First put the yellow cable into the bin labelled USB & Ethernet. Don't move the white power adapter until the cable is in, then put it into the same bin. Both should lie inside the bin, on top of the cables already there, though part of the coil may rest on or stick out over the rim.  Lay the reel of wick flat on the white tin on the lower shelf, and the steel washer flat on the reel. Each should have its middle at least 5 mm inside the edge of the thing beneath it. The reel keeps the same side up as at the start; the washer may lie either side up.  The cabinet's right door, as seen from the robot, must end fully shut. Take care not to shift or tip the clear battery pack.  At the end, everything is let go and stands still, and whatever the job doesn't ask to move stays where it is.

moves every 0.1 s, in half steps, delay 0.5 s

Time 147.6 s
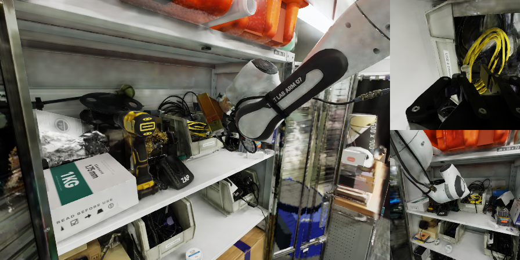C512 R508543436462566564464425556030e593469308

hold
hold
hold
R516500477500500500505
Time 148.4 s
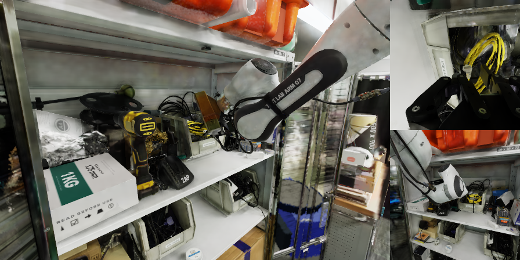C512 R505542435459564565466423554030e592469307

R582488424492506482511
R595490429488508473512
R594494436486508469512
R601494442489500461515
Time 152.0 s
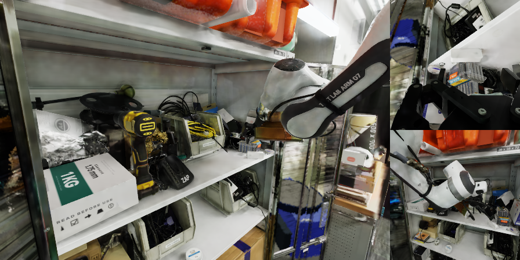C512 R559554433504580560400498509087e603461297

hold
hold
hold
hold
hold
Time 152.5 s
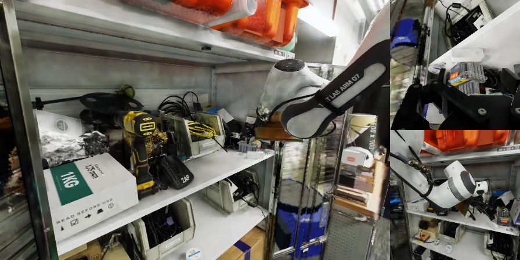C512 R559554433504580560400499509087e603462298

hold
hold
R501524517
R500548535500504500500
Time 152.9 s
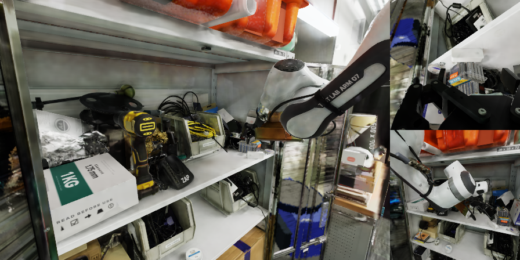C512 R559554433504580560400500508087e603462298

R501554541
R498560549
R495560553
R494552551504502505500
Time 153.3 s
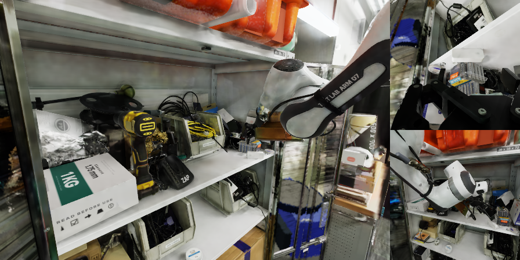C512 R559555433505580560400500508087e602462298

R494546546507502506500
R493528534507500506460
R493514523507500506460
R490502513504500505460
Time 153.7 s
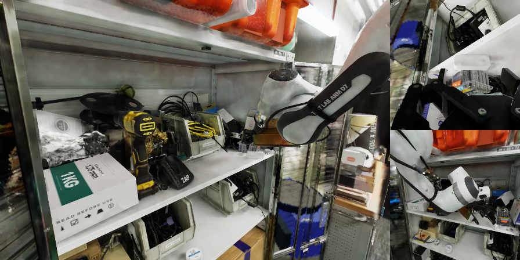C512 R560562437507581558400502509087e600465303

R491496509504500505460
R492496506504500505460
R494498505504500505460
R494466496502500505460
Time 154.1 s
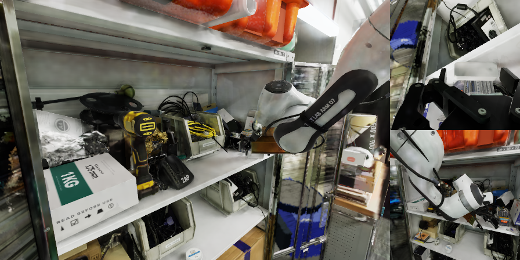C512 R561569442508581558401503510080e598469309

R494436487
R495406478
R495386465
R501412462
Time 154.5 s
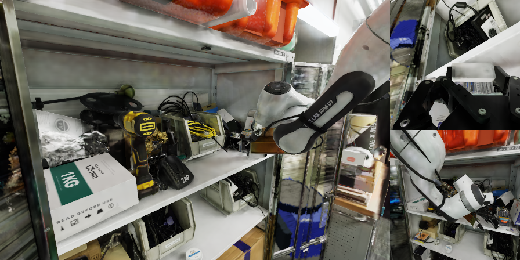C512 R560569443507580559400502510068e597469310

R503446463
R507482466493500499490
R508504470492500497490
R506508475493500499490
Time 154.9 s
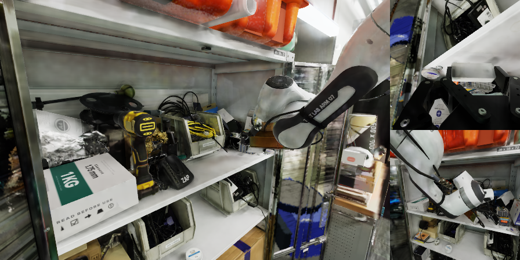C512 R559559444505578562400499510068e599467307

R504502480
R503496488
R502494495
R502494499
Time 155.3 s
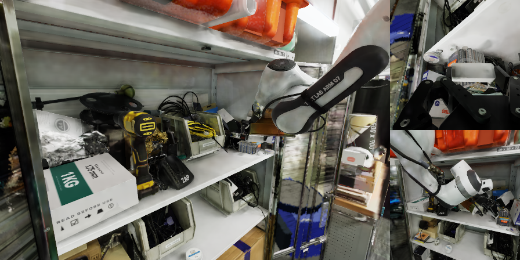C512 R559552443506578562401499510068e600465303

hold
R500500504
R500502504
R500502504
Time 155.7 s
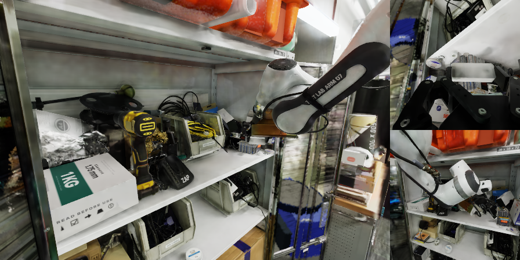C512 R559553440506580560400500510068e601464302

R500502504
R500502504
R500502504
R497502503
R497502503
R473490493504492500490
R449476479506486499490
R430466470509480500490
R419454462513476501490
R419450457513474501490
R424450453513474501490
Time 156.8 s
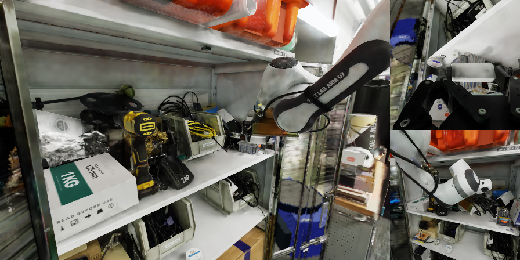C512 R559552439506580560400500510068e601463301

R422454458515474500490
R420456464515472500490
R418460469515474500490
R414468484514474502490
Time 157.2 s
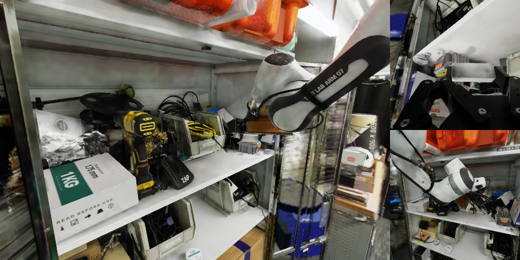C512 R547548436500578562400499500068e601462299

R410472501516472502490
R408476515516472502490
R407484537516474502490
R402492555517476503490
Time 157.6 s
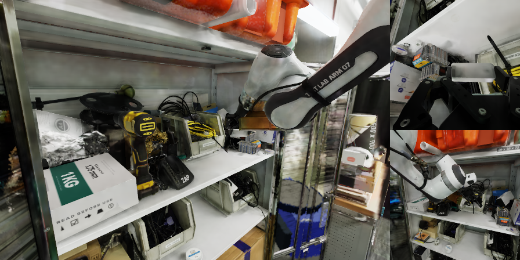C512 R537543431493575566401499489068e600461296

R400498565517476503490
R402506570514478502490
R408510570514480502490
R419510565512484503490
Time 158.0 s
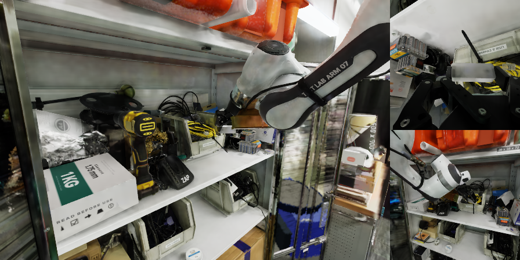C512 R524538429482571568403499476068e598462297

R432512559509490505490
R444514551506492504490
R453512543506494504490
R465506533506496504490
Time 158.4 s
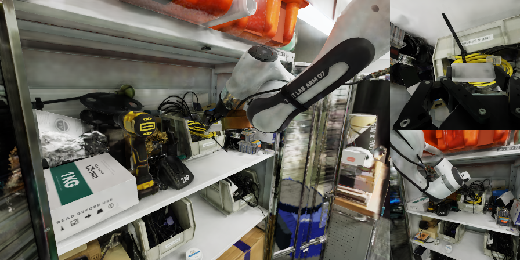C512 R512539435475567570406500466068e594466303

R469504529505496502490
R470504526503496503490
R470506526
R470510526
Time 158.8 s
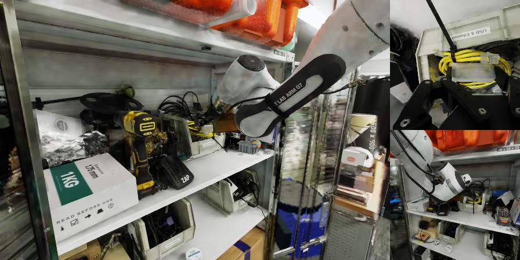C512 R506541441473566570407500464068e590471309

R472510526
R476510524
R479506521503498503514
R481502517503498501513
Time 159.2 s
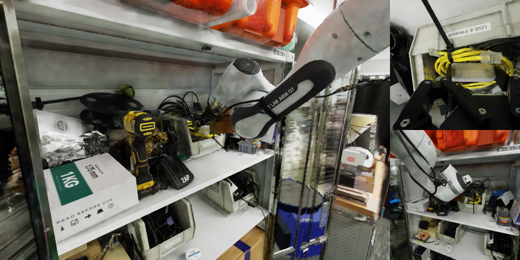C512 R504542443472566570407500463068e588473312

R484502514503498501513
R485502511503498501507
R487500510
R487500510
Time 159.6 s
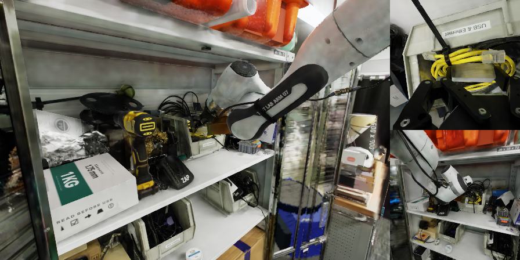C512 R502544445472566570407500463068e587475314

R486500508
R489502505
R491500504
R494500501
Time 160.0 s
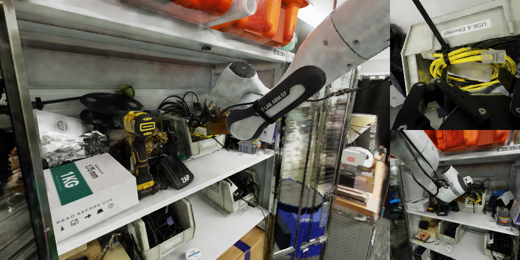C512 R502544446472565570407500463081e587476314

R495500498
R496500495
R496500495
R496500495
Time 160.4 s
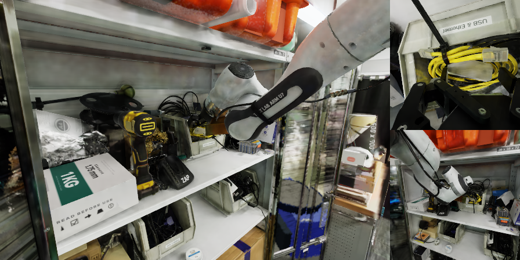C512 R501544447472565570407500462081e586477315

R496500495
R498500495
R498500495
R498500495
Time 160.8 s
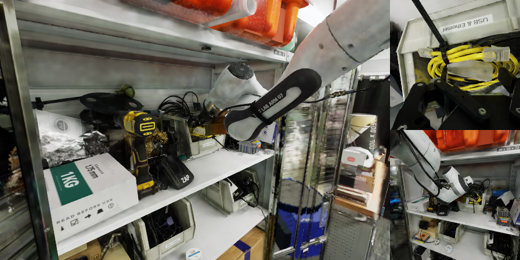C512 R500544447471565571407500462081e586477315

R498500495
R514480478
R532458464
R558456448495504498493
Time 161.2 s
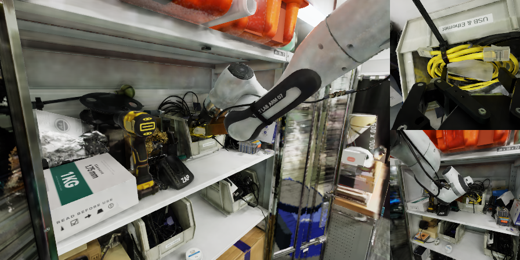C512 R500544447471564571408500462081e586477315

R584460434489508496493
R602472430486512493495
R619490429483516490493
R628502429480518489493
R633508430479518487493
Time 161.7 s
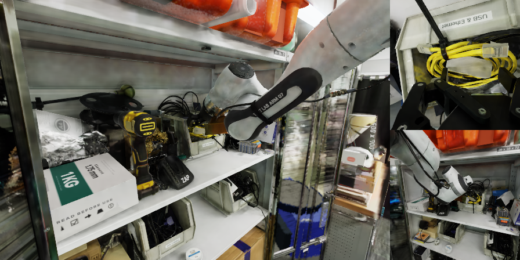C512 R500541446470564571408499461080e587475313

R609508440483514490500
R611510450484514489494
R615514459485516491494
R626518463485518491495
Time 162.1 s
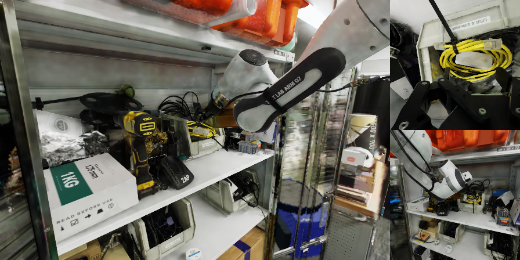C512 R508537440473566570406498465070e592469307

R607514470488516492500
R609516480492518493500
R611520489495518494500
R623524500495522494500
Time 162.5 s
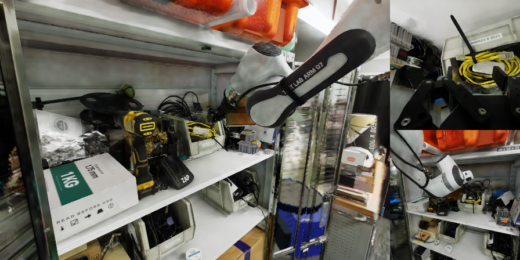C512 R522538434479572566404498472060e597464300

R605518499498518495500
R605518504498520496495
R604518508501520497495
R613520513501522497500
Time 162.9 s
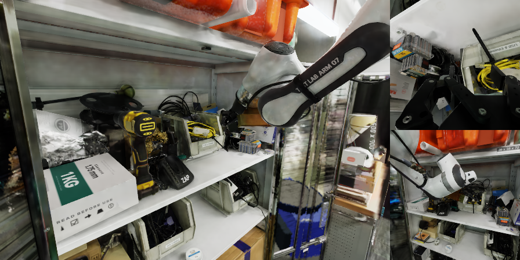C512 R534541433484574565402498479061e600462297

R595514508501518497500
R594516510504518498500
R596518514504518498500
R607524518504520498500
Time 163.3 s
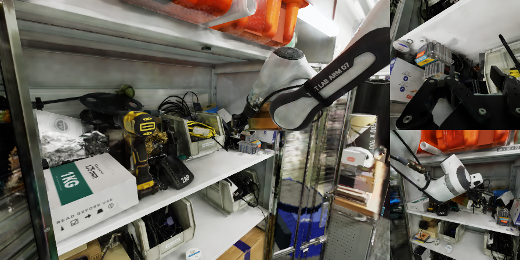C512 R544544435490575565401499486058e602461297

R590520515502516499500
R588526520502516499495
R590532525504518498495
R595536530504518500500
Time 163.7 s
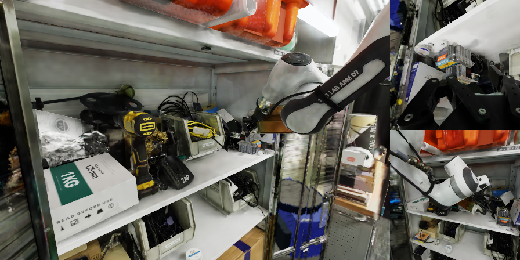C512 R557547438497574567400500495055e604462298

R581530529504516500500
R561532534506512499500
R541530538508510499500
R530530543507510497500
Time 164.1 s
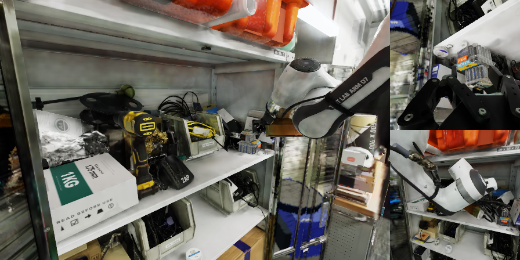C512 R568550441502574567400500503050e605462299

R526528543507508497500
R522522540507508497500
R521516537507506497500
R521512532507506497500
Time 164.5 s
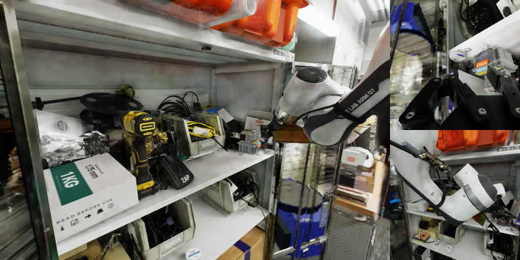C512 R577555444505572569400499508050e605464303

R522510530507506497500
R524510529505506498500
R524510529505506498500
R524506524505504498500
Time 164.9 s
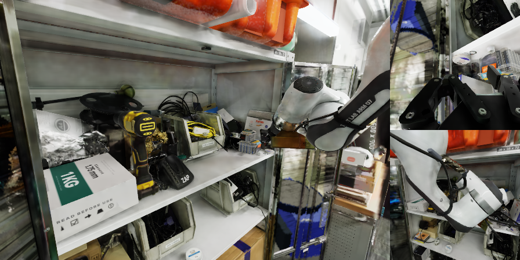C512 R578559447507571570401499510050e603466307

R522504521505504498500
R523500516
R522498514
R521496513
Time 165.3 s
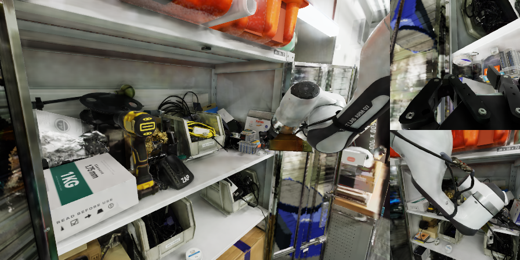C512 R578561450508570571401499512050e601468309

R522496510
R519498509
R514498507
R506500504
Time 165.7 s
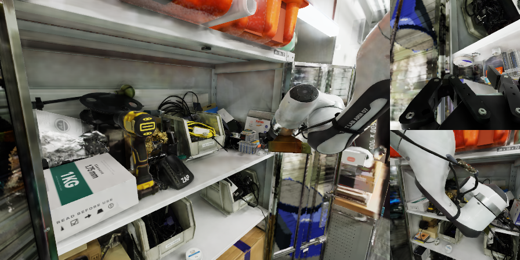C512 R578562451508569572401499512050e600469311

hold
hold
hold
hold
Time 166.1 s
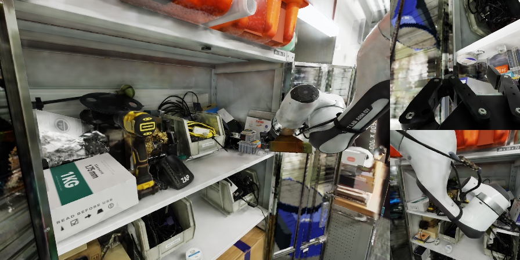C512 R580562452509568573401500513050e600469311

hold
R503514512500504500500
R504524523502508499500
R504532529502510499500
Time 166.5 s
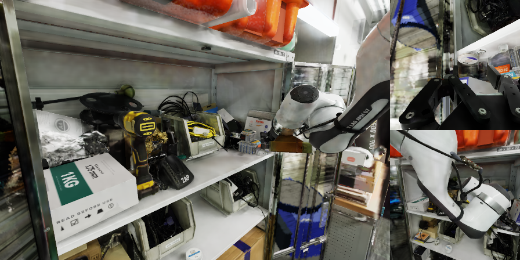C512 R581562453510568573401500513050e600469311

R503534531502508499500
R502528530501508497500
R501522526503506497500
R501516522503506497500
R502510514
R501508513
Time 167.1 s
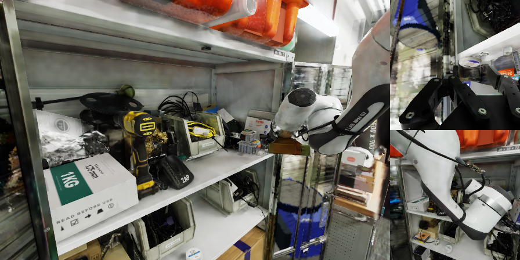C512 R581565455511568573401499516050e599471314

R500508511
R500510511
R500508509
R499504507
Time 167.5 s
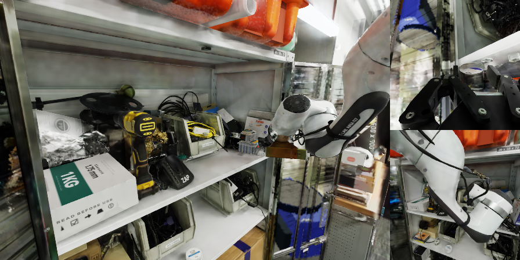C512 R582569458513567573402499519050e596475317

R497502503
hold
hold
hold
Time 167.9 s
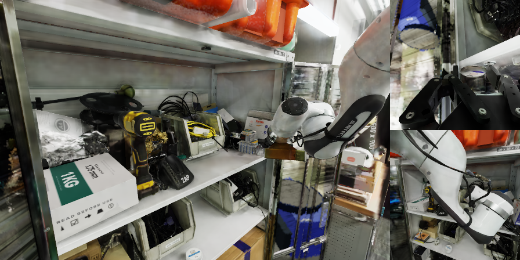C512 R582571460514567573402500519050e596476319

hold
hold
hold
hold
hold
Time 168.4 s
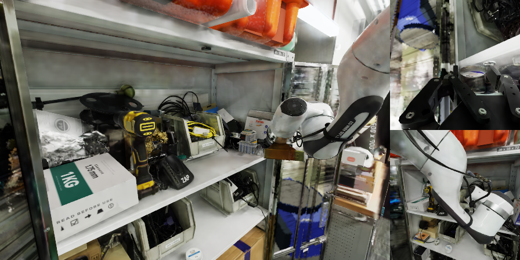C512 R582571460514567573402500519050e595477319

hold
R502502499498500501460
R501502497498500501460
R503502497498500501460
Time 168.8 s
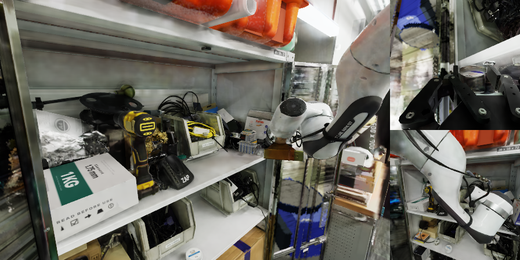C512 R582571460515567573402500519050e595477319

R503504497498500501460
R503504497498500501460
R503504497498500501460
R497486479
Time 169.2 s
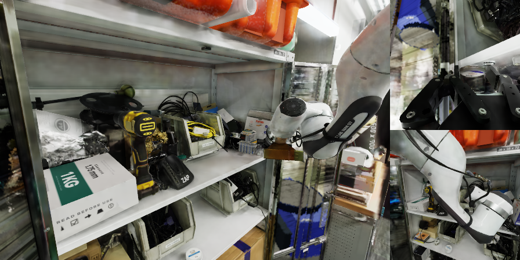C512 R582570460515566573402500519041e595477319

R494466463
R488450433
R482432407
R484438415
